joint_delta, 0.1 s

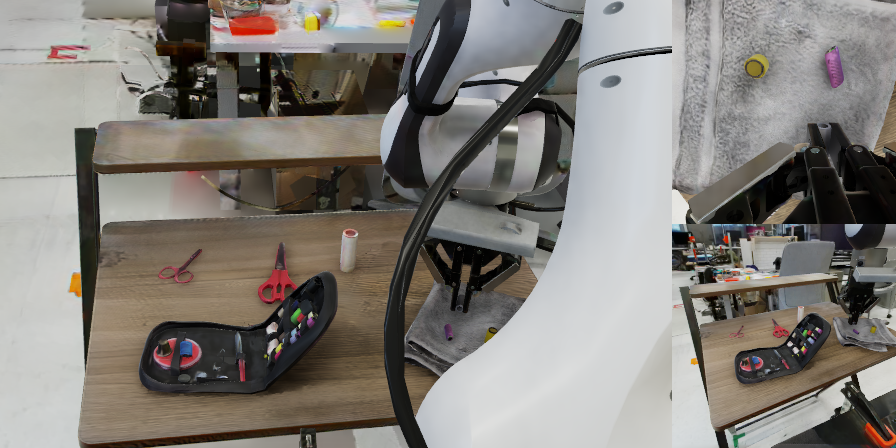R joints -6 34 -1 -117 1 150 13, 583 -70 42, -2 1 -100, 35 94 0, 11. Camera -254 204 704, 83 -10 -54, -9 -99 5

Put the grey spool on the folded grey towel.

R502511500503497517499489
